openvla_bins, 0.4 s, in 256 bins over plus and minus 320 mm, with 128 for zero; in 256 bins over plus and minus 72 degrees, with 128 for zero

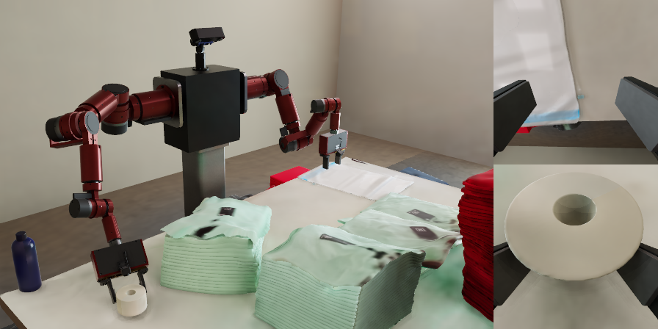R -341 375 1364, 35 87 -34, -87 17 -46, 77. L 388 -4 2145, 0 93 36, -73 24 -63, 78. Camera 858, 0 -94 -34

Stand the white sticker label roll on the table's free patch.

128 95 116 129 127 127 115 128 128 128 128 128 128 253
